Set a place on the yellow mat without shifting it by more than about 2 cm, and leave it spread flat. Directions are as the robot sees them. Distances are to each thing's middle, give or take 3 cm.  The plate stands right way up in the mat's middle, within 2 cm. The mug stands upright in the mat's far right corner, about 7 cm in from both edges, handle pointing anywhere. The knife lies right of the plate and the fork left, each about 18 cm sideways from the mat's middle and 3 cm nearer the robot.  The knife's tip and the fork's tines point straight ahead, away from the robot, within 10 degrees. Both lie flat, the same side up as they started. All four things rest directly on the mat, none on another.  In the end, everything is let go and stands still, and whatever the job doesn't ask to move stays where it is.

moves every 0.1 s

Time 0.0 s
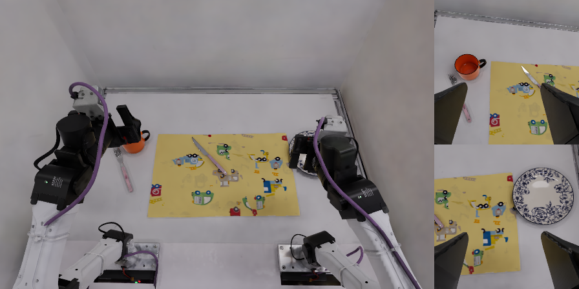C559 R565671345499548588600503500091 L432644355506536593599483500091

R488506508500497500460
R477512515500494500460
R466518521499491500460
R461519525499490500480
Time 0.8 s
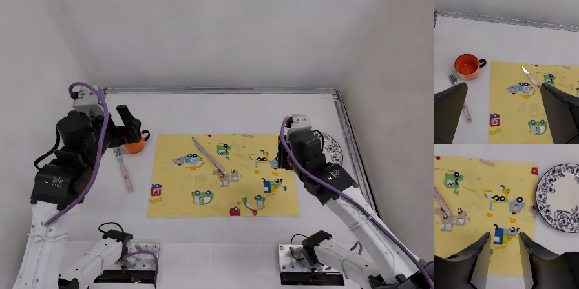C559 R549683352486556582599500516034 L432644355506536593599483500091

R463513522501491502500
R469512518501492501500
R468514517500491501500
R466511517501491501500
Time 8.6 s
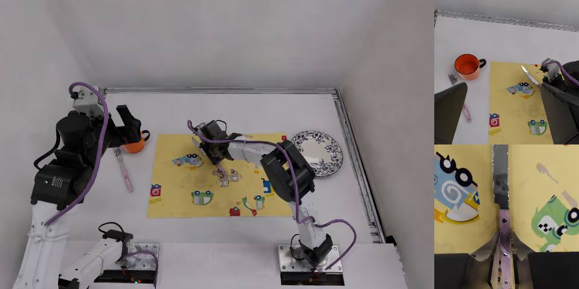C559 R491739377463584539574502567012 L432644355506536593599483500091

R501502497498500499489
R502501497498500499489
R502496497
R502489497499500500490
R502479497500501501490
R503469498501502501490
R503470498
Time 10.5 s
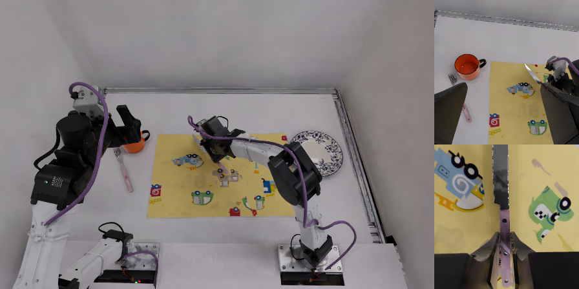C559 R492732375462584538575503567012 L432644355506536593599483500091

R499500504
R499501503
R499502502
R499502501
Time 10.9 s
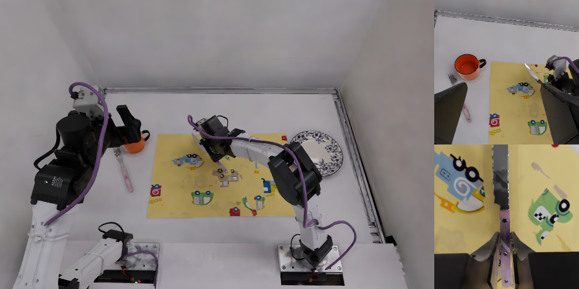C559 R492731376462584539575503567012 L432644355506536593599483500091

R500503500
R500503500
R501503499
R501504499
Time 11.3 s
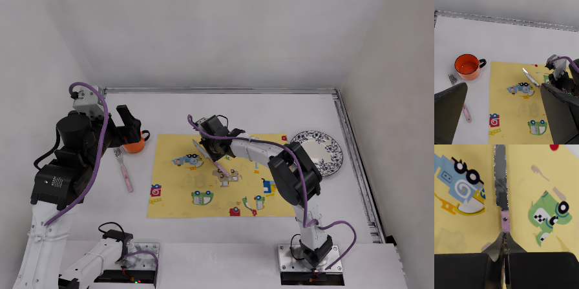C559 R491731376461583539575503567000 L432644355506536593599483500091

R501504498
R501504498
R501500498501500500534
R502497499503499502534
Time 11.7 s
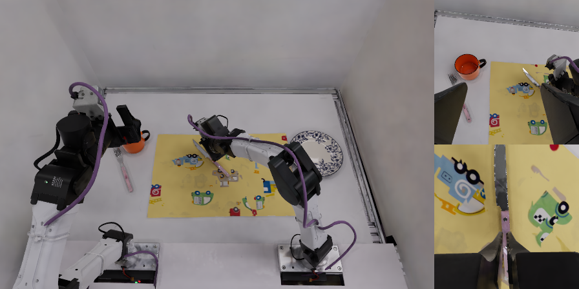C559 R491731376461583540575503567018 L432644355506536593599483500091

R502494499504499503529
R503493497504498503500
R504492495503498502500
R502490496503498502500
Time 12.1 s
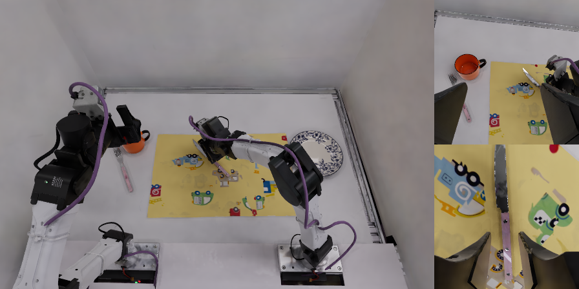C559 R491731376459581542574503567034 L432644355506536593599483500091

R502491496503498501500
R503494495
R504496494
R505496495
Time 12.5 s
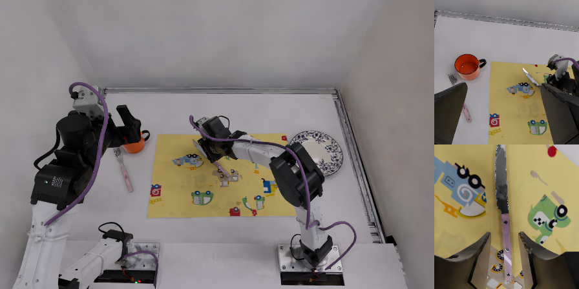C559 R491730376458580543574503567034 L432644355506536593599483500091

R504496496
R502496498
R501499499
R500501499
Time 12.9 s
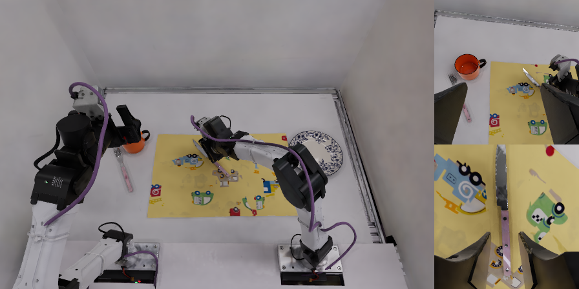C559 R492728376458580543574502568034 L432644355506536593599483500091

R501503499
R500502499
R500502500
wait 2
R500509499498499499500
R501516498496497498500
R502522497495497497500
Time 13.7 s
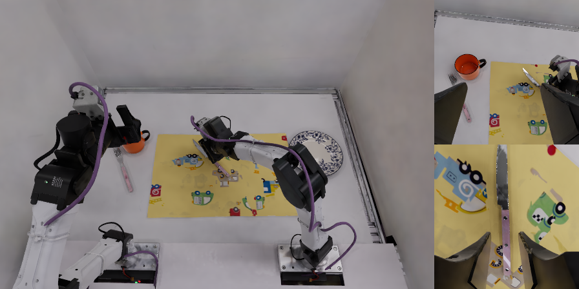C559 R492729375457580542572502569034 L432644355506536593599483500091

R502526496495498496500
R503530496494499496500
R504530496494500496500
R504527496495500496500
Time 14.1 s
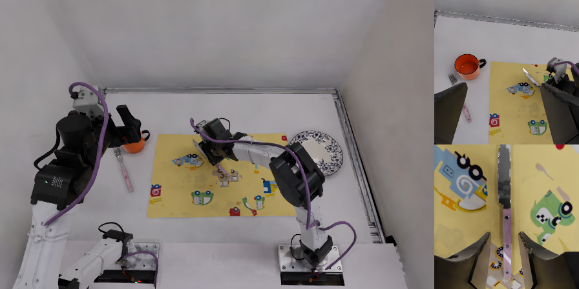C559 R492733375458582540572503570034 L432644355506536593599483500091

R504524497495500496500
R504523497496500496500
R504523497496500496500
R504522497496500497500
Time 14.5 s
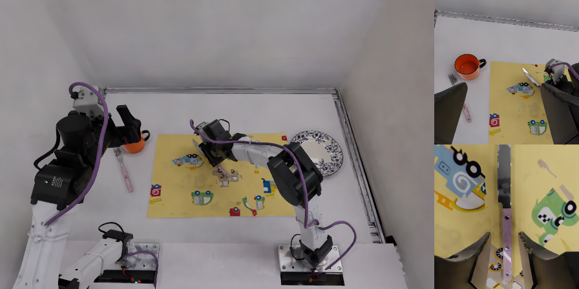C559 R492735374459583538572503570034 L432644355506536593599483500091

R503520497496500497500
R503519497496500497500
R503520497496500497500
R503519497496500497500
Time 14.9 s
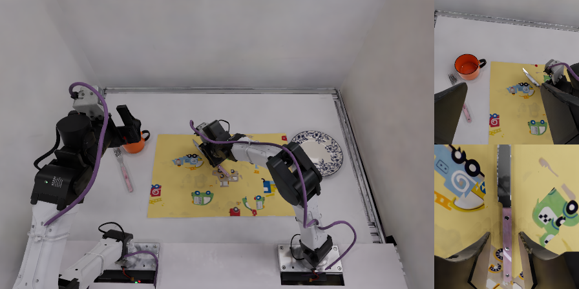C559 R492736374460583538572503570034 L432644355506537593599483500091

R503519497496500497500
R503517498496500497500
R503517498497500497500
R503516498497500497500
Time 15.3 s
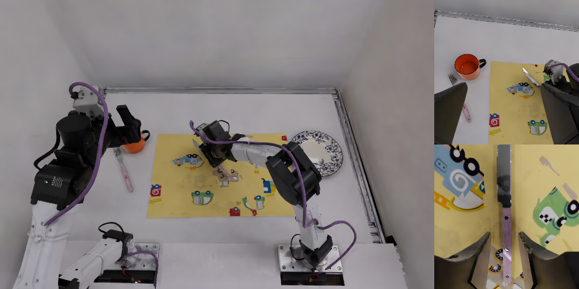C559 R492737374460584537571503570034 L432644355506537593599483500091

R503515498497500498500
R503514498497500498500
R502508499
R501502500
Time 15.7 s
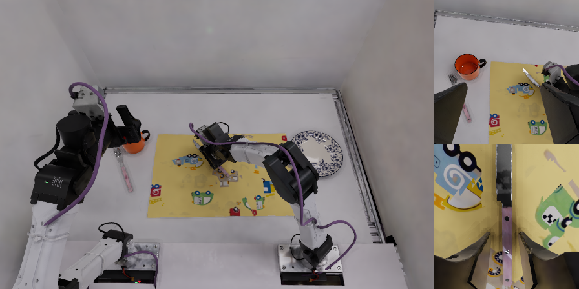C559 R493740374461585536571503570034 L432644355506537593599483500091

R501502500
hold
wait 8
R501502499500501499466
R501502499500501499466
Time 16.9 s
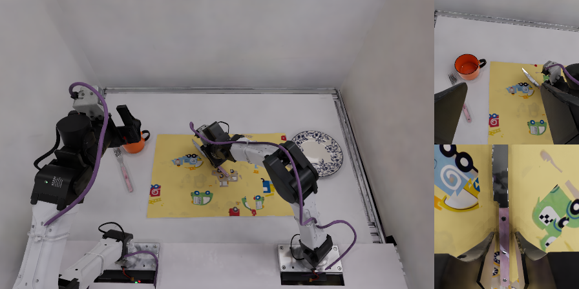C559 R493740374461585536571503570018 L432644355506537593599483500091

R500503498499500500477
R500503497499500500490
R500496497500500500489
R500490497500500500489
R501480497501501501490
R503471498502502502490
R503472498502502501490
R502472498502502502490
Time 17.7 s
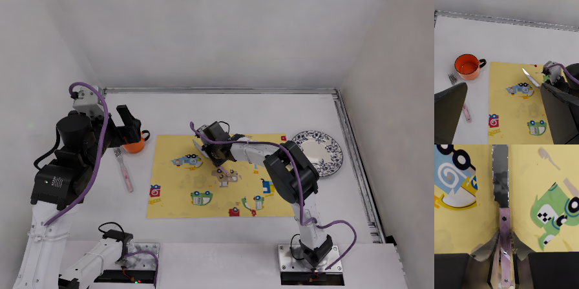C559 R494739374462586535571503570012 L432644355506537593599483500091

R500473499502502502490
R499473501503502503490
R499473501503502503490
R499473501503502503490
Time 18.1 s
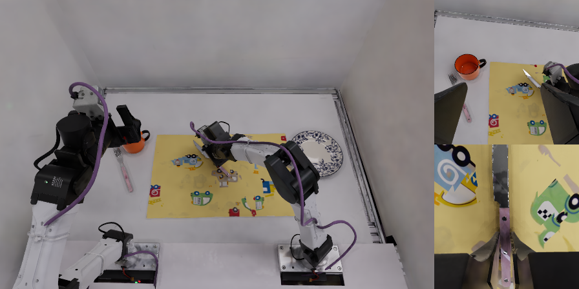C559 R495739373463586534572503569012 L432644355506537593599483500091

R498474502503501503490
R496478505504501504490
R495484507504501503490
R495492506503500502490
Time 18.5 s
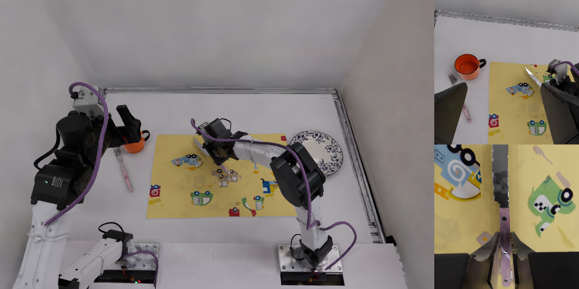C559 R495733372462585536573504569012 L432644355506537593599483500091

R496498505
R497500505
R497500505
R498500504
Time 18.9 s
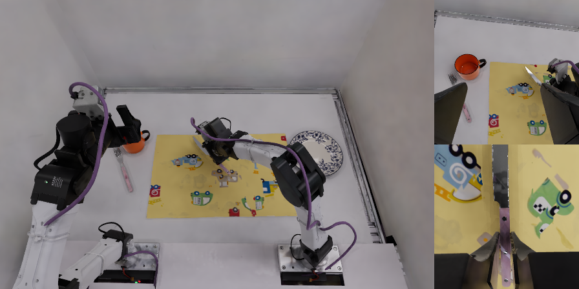C559 R494732373461585536573504569012 L432644355506537593599483500091

R498501503
R499503502
R499503501
R500503501
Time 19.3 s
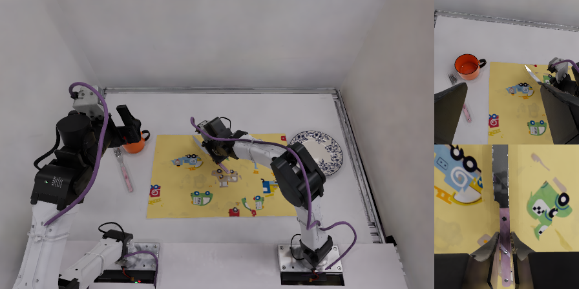C559 R494732374461584537573504569012 L432644355506537593599483500091

R501504501
R501504500
R500504499
R500504499
R501504499
R510490496501506501490
R518476493503511503490
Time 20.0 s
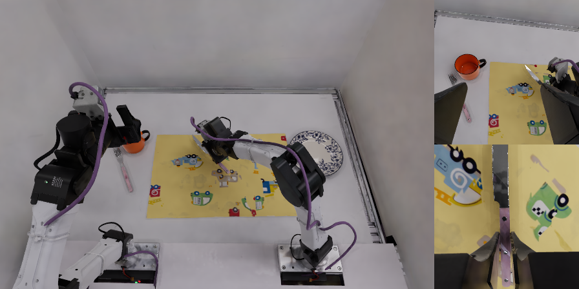C559 R494732374461584538573503568012 L432644355506537593599483500091

R530471487504516504490
R540467481505520506490
R538469484505520507490
R540480483504520505490
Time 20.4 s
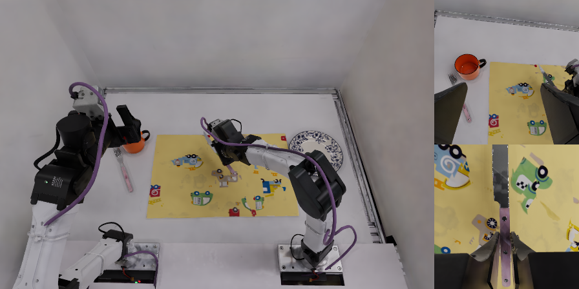C559 R503724369464581547582503557012 L432644355506537593599483500091

R540492481501519504490
R545502474499519502490
R535503479499515502490
R535500481500515502490
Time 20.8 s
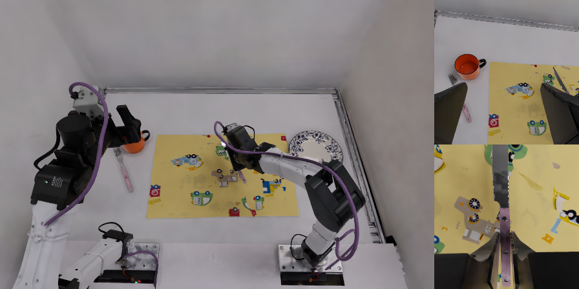C559 R514724363471581551589504544012 L432644355506537593599483500091

R535498481501515502490
R543501475500517502490
R535500479500514501490
R535501480500514501490
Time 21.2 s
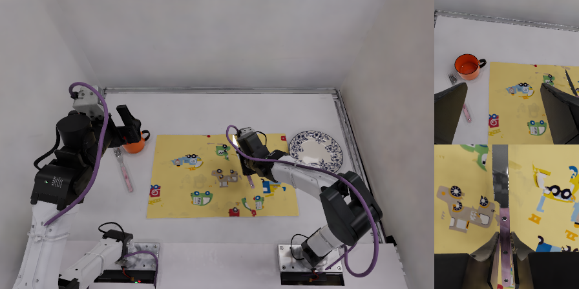C559 R523723359476580556594505534012 L432644355506537593599483500091

R536505478499515501490
R542511473498515500490
R546514472498517500490
R544514474499517501490
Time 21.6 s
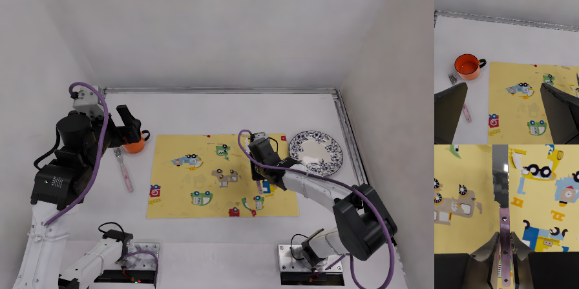C559 R534724353482580558597506522012 L432644355506537593599483500091

R534514479499514501490
R528519482498511500490
R520521486497508499490
R519524486497507499490
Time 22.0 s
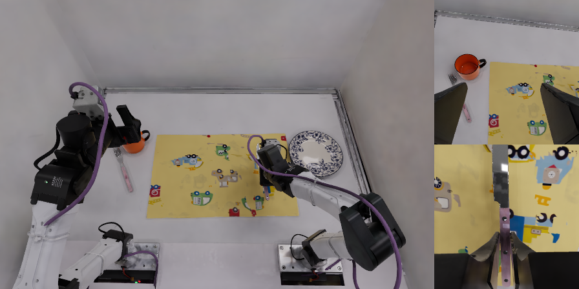C559 R541728349487580558599506513012 L432644355506537593599483500091

R516520488497506499490
R512520490497505498490
R509519492496504498490
R508521491495503497490
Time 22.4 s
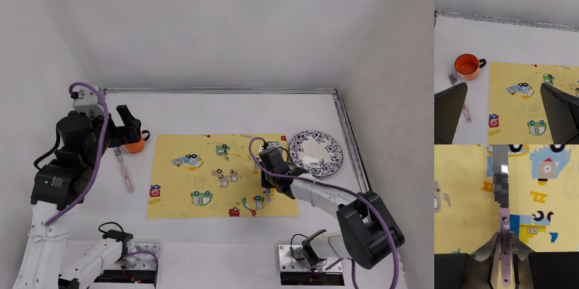C559 R542731349489581557599506511012 L432644355506537593599483500091

R509522489494503497490
R509519489495503498490
R509518488496503498490
R509518488495503497490
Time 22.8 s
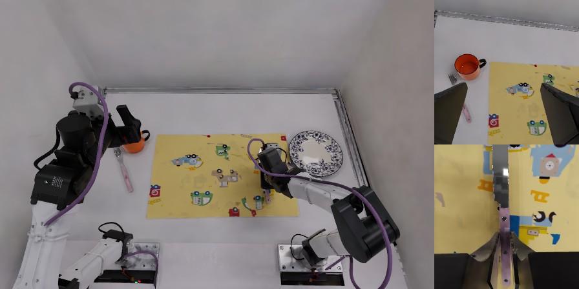C559 R543734349490583556599505511012 L432644355506537593599483500091

R510519487494503497490
R509517487495503497490
R509513489496503498490
R508510490497503498490
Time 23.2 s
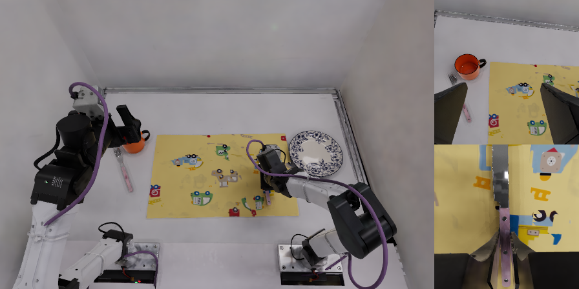C559 R543736348491584554599504511012 L432644355506537593599483500091

R508510489497503498490
R508510489497503498490
R508510489497503498490
R507509490497502498490
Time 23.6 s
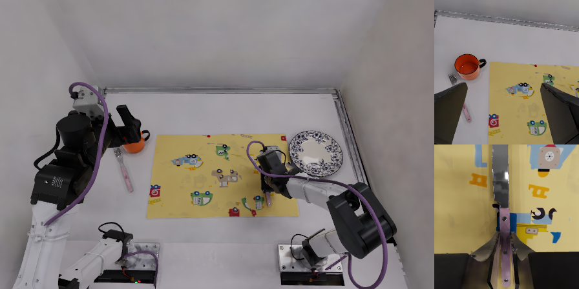C559 R544738347493585553600503509012 L432644355506537593599483500091

R505506493
R503502497
R502501498
R501501498
R501501498
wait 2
R500500499500500500521
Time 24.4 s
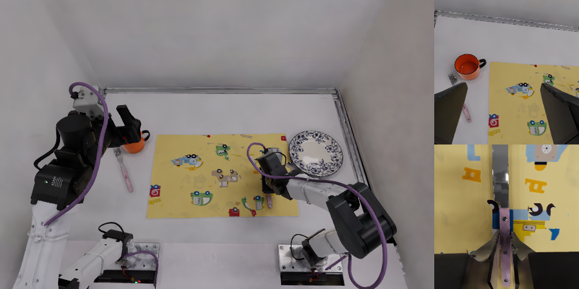C559 R545739345494585552600502508012 L432644355506537593599483500091

R501500499500500500521
R500500499500500500520
hold
hold
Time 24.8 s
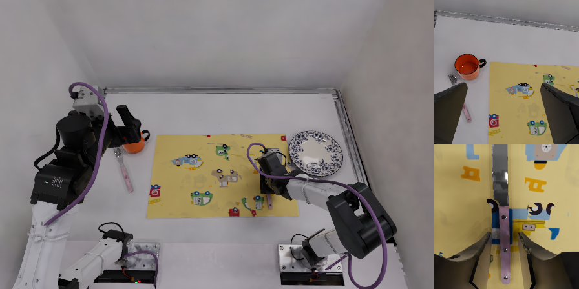C559 R545739345494585552600502508032 L432644355506537593599483500091

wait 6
R499493503502500502500
R498486505505500503500
R497478507508500504500
R496473509510500505500
R503473510509498499500
